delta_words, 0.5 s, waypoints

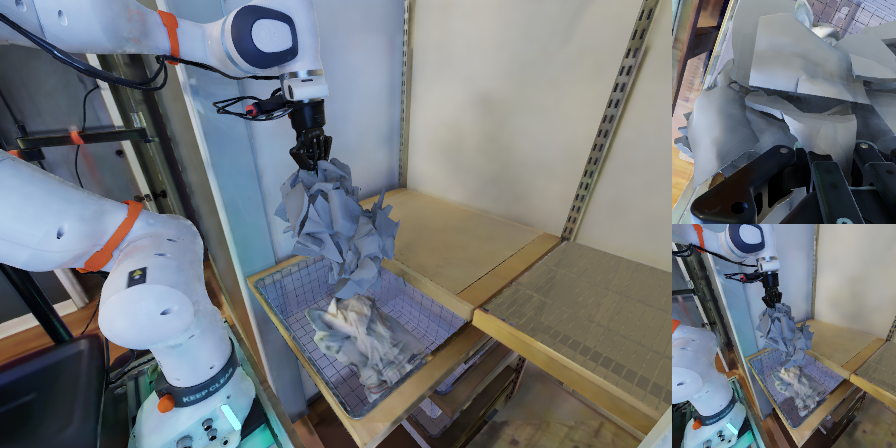R -58 195 621, 4 100 1, 51 -3 86, 13. Camera 428, -3 45 89, 100 7 0

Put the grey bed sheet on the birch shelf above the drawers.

R right 23 up 120 away 26 tipleft 2 close 13
